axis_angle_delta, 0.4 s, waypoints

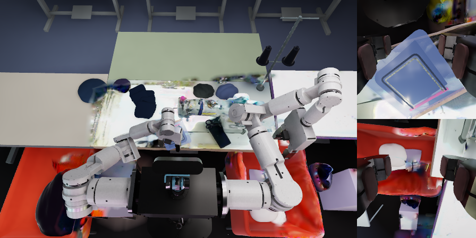R 258 -518 331, -3 -1 -100, 100 2 -3, 101. L 365 69 15, -6 1 -100, 29 96 -1, 102. Camera -129 -10 1393, 46 2 -89, 2 -100 -1

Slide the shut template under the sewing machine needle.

right position: 0.0 0.0 0.0; rotation: -0.02 0.42 0.91 0.1
left position: 2.3 0.2 0.0; rotation: 0.00 -0.01 -1.00 0.5; gripper: 10.2
